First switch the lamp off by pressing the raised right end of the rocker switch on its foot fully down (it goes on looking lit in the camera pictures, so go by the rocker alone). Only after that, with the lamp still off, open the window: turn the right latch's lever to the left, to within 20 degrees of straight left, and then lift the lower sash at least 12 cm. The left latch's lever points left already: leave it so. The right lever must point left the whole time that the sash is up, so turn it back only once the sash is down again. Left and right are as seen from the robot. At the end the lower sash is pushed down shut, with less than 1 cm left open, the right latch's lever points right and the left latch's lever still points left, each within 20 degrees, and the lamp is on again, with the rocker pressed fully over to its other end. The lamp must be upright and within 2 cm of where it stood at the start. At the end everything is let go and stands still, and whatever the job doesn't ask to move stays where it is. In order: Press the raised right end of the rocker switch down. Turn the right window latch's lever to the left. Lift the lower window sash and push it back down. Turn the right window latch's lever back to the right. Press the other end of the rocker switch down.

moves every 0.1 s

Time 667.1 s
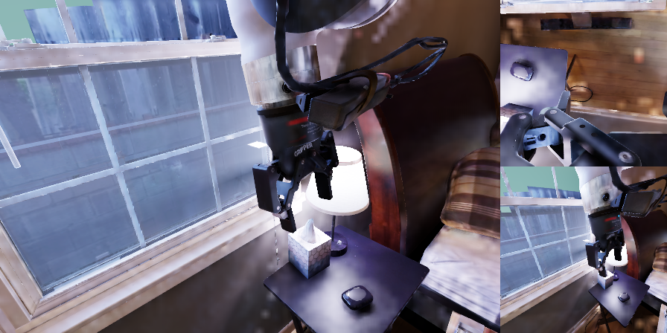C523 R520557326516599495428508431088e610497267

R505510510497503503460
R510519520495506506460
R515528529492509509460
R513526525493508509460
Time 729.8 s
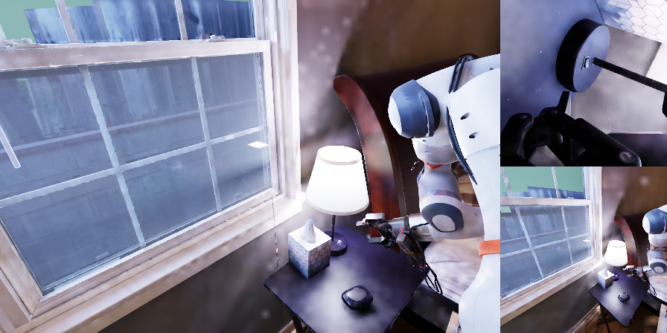C523 R591657437430548553446416505088e591523359

R501498500
hold
hold
hold
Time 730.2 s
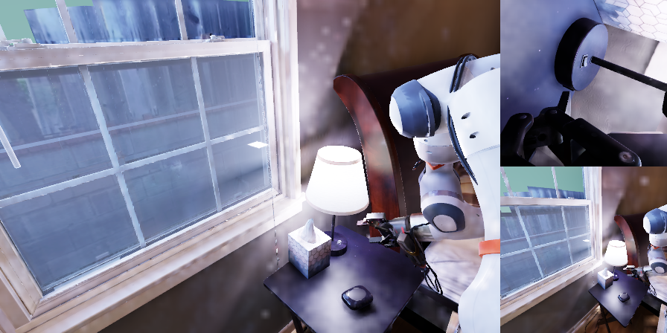C523 R591656437430548553447416505088e591523359

hold
hold
hold
hold
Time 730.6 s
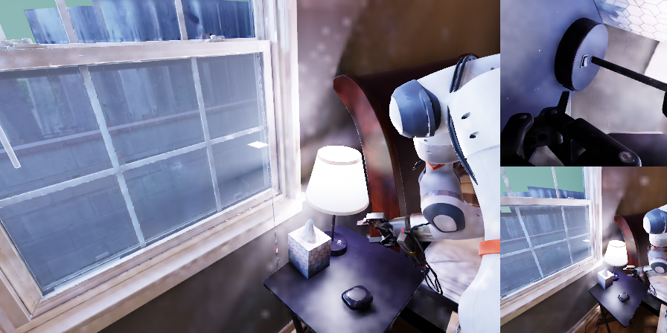C523 R591656437430548553447416505088e591523359

hold
hold
hold
hold
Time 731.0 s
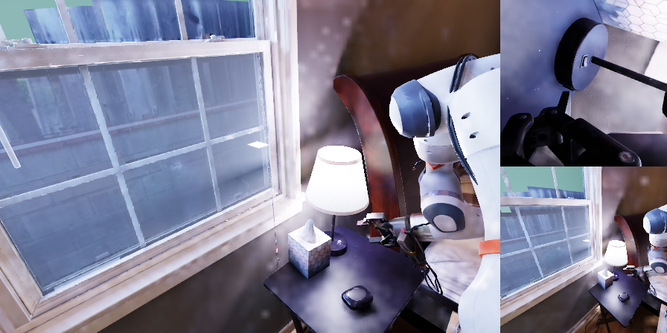C523 R591656437430548553446416505088e591523359

hold
hold
hold
hold
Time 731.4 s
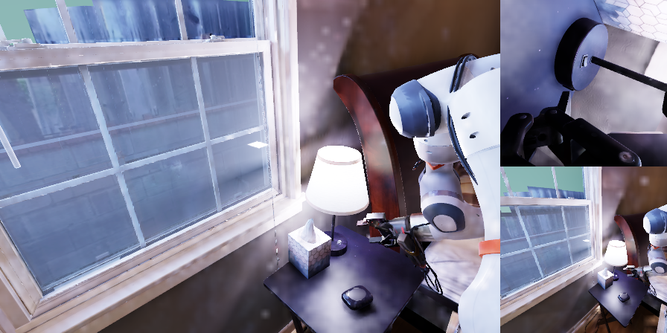C523 R591656437430548553446416505088e591523359

done
